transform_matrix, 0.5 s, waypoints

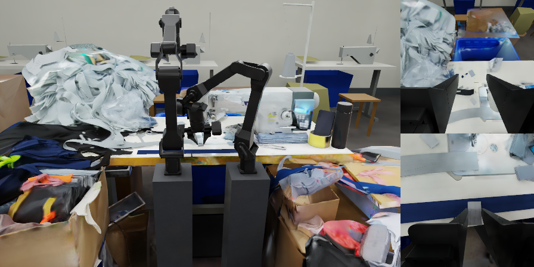R 156 31 49, 38 -13 -92, -8 -99 11, 19. L 352 139 362, 77 0 -64, -1 -100 0, 48. Camera -944 91 525, 93 -5 -37, -5 -100 1
right matrix: 0.921 -0.082 0.380 0.156 -0.033 -0.991 -0.133 0.031 0.388 0.110 -0.915 0.049; gripper: 0.019
left matrix: 0.636 -0.007 0.772 0.352 -0.007 -1.000 -0.004 0.139 0.772 -0.003 -0.636 0.362; gripper: 0.048

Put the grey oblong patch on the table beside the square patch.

right matrix: 0.882 0.085 0.463 0.272 0.079 -0.996 0.032 0.151 0.464 0.009 -0.886 0.047; gripper: 0.009
left matrix: 0.636 -0.006 0.772 0.352 -0.006 -1.000 -0.002 0.139 0.772 -0.003 -0.636 0.362
